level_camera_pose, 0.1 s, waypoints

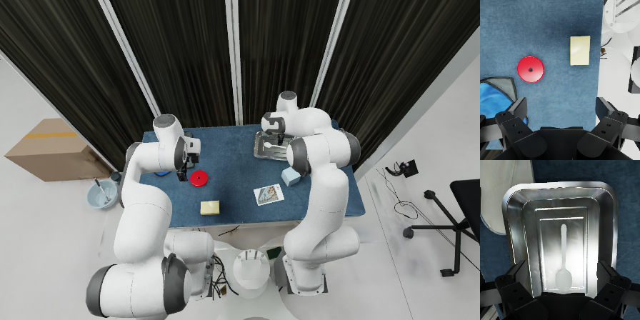R 197 1174 812, 1 100 0, -17 0 -98, 85. L -249 961 504, 1 100 -1, 4 -2 -100, 85. Camera 1268, -2 87 50, 100 2 0
R549793453501600500483500402085 L438740376501600499504498400085

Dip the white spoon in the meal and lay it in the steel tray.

R549781452500600500483500401085
